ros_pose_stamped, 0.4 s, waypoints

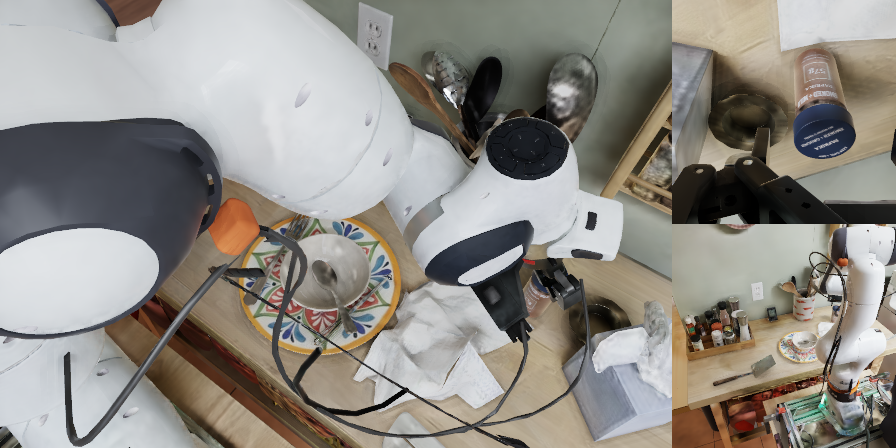R 499 -271 146, 34 -19 -92, 48 88 -1, 76. Camera 15 -271 821, 46 34 -82, 60 -80 1
pose: {position: {x: 0.4995, y: -0.2710, z: 0.1464}, orientation: {x: 0.242, y: 0.950, z: -0.052, w: 0.190}}
gripper: {position: 0.0765}

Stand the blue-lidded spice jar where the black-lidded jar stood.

pose: {position: {x: 0.5013, y: -0.2673, z: 0.1490}, orientation: {x: 0.236, y: 0.951, z: -0.047, w: 0.193}}
gripper: {position: 0.0760}
